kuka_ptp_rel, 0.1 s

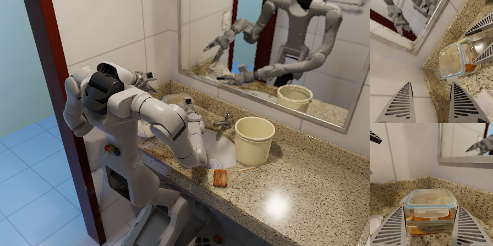R joints -63 -7 -43 -76 16 -12 15, 624 234 95, 58 78 -24, 80 -60 0, 119. L joints 94 26 0 -144 75 57 -71, 544 376 220, 82 22 -53, -34 -55 -76, 95. Camera -623 -839 1087, 63 53 -56, 64 -77 0

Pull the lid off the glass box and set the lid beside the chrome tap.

R: PTP_REL {A1 0.00, A2 0.00, A3 0.00, A4 0.00, A5 0.00, A6 -0.05, A7 0.00}
R: GRIP(120.0)
L: GRIP(89.5)
